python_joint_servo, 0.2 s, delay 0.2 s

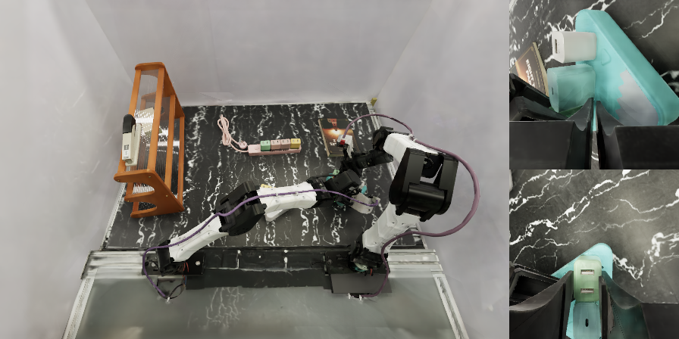R joints -16 104 67 -56 -46 -77, 309 -293 70, 16 70 -70, 88 -42 -22, 26. L joints -70 148 124 -15 -7 56, 266 -306 53, 36 -69 -63, -69 25 -68, 0. Camera -121 9 845, 51 2 -86, 0 -100 -3
right.servo_j([-0.280, 1.812, 1.164, -0.983, -0.801, -1.337])
right.gripper.move(0.026)
left.servo_j([-1.225, 2.575, 2.162, -0.262, -0.117, 0.969])
left.gripper.move(0.000)

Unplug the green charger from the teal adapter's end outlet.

right.servo_j([-0.280, 1.797, 1.279, -1.097, -0.819, -1.345])
right.gripper.move(0.000)
left.servo_j([-1.225, 2.600, 2.145, -0.296, -0.100, 0.958])
left.gripper.move(0.001)
